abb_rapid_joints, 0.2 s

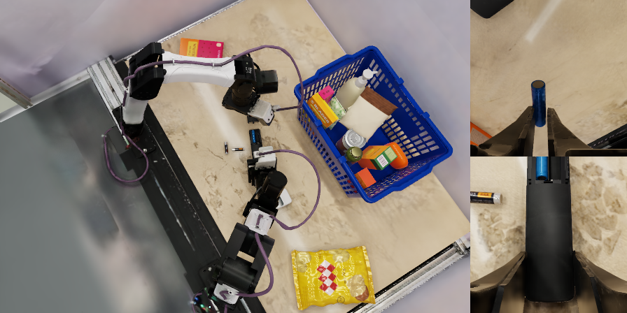R joints 35 106 38 35 -27 -17, 304 -11 19, 35 80 -48, 92 -40 0, 38. L joints -23 111 90 -70 1 34, 313 188 87, -4 -1 -100, -84 -55 4, 9. Camera 104 -206 1184, 12 21 -97, 86 -51 -1
T_ROB_R: MoveAbsJ [34.7,105.9,38.2,35.5,-27.4,-16.9], vmax, fine, tool0;
T_ROB_R: g_MoveTo 38.2;
T_ROB_L: MoveAbsJ [-23.5,111.4,90.3,-70.0,1.0,33.6], vmax, fine, tool0;
T_ROB_L: g_MoveTo 9.3;

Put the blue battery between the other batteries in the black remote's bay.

T_ROB_R: g_MoveTo 0.0;
T_ROB_L: MoveAbsJ [-19.7,112.4,93.2,-71.2,-0.1,-4.4], vmax, fine, tool0;
T_ROB_L: g_MoveTo 0.0;
